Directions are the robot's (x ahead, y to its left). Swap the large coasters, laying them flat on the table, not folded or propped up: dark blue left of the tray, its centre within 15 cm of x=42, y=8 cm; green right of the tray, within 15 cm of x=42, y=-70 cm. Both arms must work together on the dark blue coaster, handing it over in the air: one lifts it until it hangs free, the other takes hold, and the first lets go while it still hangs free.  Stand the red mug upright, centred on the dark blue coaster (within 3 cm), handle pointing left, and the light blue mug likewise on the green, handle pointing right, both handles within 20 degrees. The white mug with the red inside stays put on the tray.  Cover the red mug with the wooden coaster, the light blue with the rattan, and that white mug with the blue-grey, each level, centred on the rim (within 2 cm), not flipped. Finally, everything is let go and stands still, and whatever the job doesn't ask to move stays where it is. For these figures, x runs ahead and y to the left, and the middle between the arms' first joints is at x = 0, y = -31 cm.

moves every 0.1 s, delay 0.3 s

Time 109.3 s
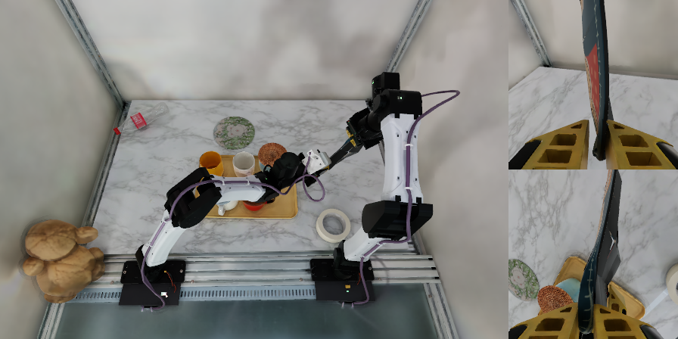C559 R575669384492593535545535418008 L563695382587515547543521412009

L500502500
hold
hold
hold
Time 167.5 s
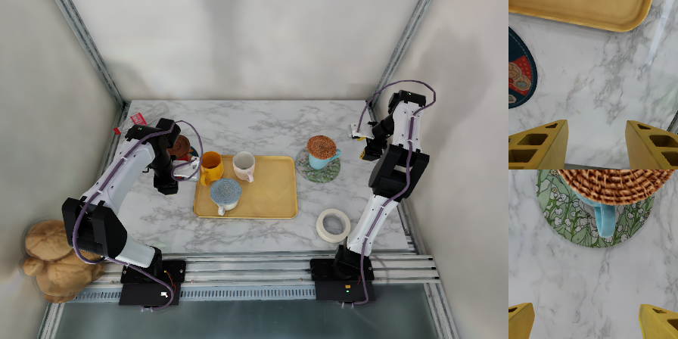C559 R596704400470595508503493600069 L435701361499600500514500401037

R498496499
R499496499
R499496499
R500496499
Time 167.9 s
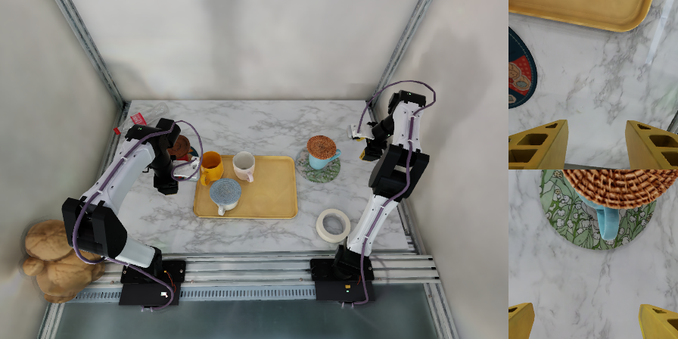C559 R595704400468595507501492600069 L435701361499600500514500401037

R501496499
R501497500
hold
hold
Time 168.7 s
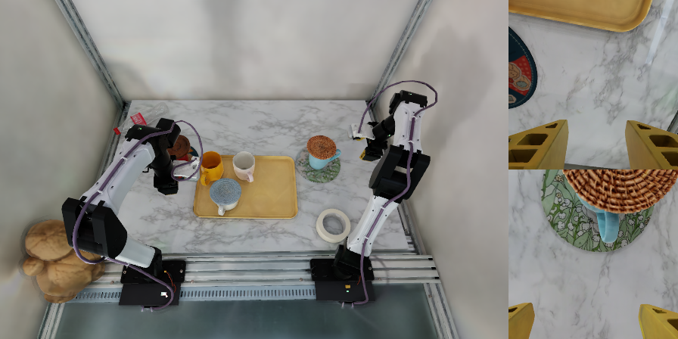C559 R595703399467594509500491600069 L435701361499600500514500401037

hold
hold
hold
hold
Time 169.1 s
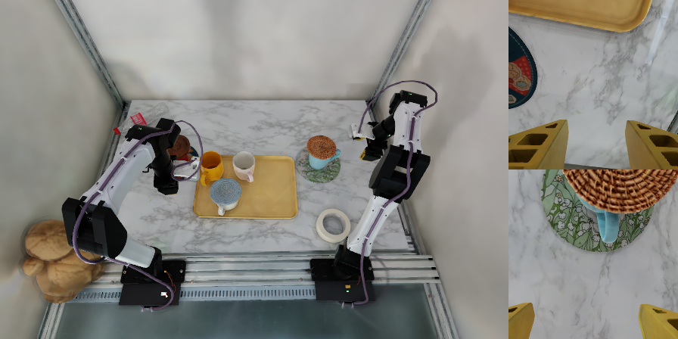C559 R595703399467594509500491600069 L435701361499600500514500401037

hold
hold
hold
hold
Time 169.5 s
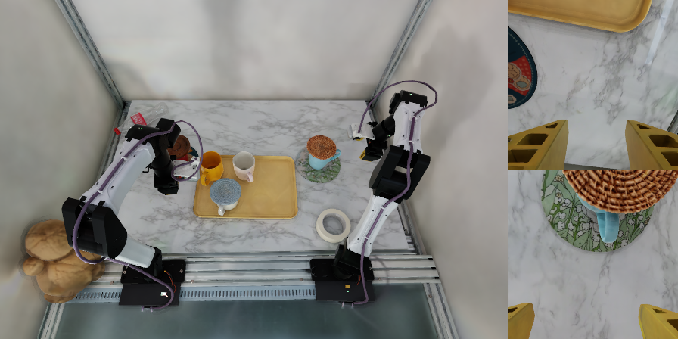C559 R595703399467594509500491600069 L435701361499600500514500401037

done
